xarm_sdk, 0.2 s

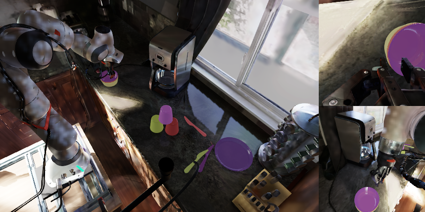R 386 334 126, 1 22 -97, 10 97 22, 29. Camera 107 -614 915, 37 54 -76, 82 -57 0
arm.set_servo_cartesian([386.1, 333.7, 125.9, 167.1, -0.6, 174.1])
arm.set_gripper_position(277)

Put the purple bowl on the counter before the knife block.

arm.set_servo_cartesian([389.7, 337.8, 126.0, 167.5, 0.0, 173.6])
arm.set_gripper_position(271)
